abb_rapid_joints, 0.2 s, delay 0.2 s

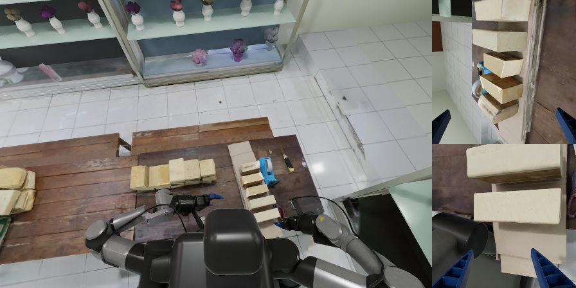R joints -66 -138 105 -138 49 -34 61, 140 -314 220, 16 45 -88, 19 -89 -42, 58. L joints -25 71 -37 -142 -100 -38 17, 244 15 258, 11 -81 -57, -18 55 -81, 101. Camera 74 8 1259, 45 0 -89, -2 -100 -1
T_ROB_R: MoveAbsJ [-66.2,-137.6,104.8,-137.8,48.5,-33.9,60.7], vmax, fine, tool0;
T_ROB_R: g_MoveTo 57.5;
T_ROB_L: MoveAbsJ [-24.9,70.9,-37.5,-142.3,-100.3,-38.3,16.8], vmax, fine, tool0;
T_ROB_L: g_MoveTo 100.7;

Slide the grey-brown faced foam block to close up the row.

T_ROB_R: MoveAbsJ [-61.9,-132.9,105.7,-137.2,48.1,-27.7,58.5], vmax, fine, tool0;
T_ROB_R: g_MoveTo 57.7;
T_ROB_L: g_MoveTo 101.0;
